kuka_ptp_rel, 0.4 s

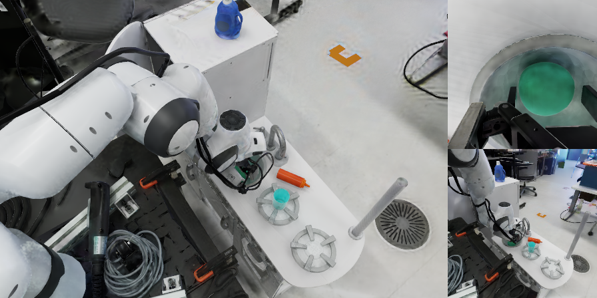R joints 19 83 -1 -85 8 176 -10, 575 179 -10, 12 5 -99, -35 94 0, 75. Camera 225 -308 1113, 27 45 -86, 86 -51 0

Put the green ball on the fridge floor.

PTP_REL {A1 0.73, A2 1.84, A3 -0.63, A4 2.17, A5 0.48, A6 -0.19, A7 1.31}
GRIP(74.7)
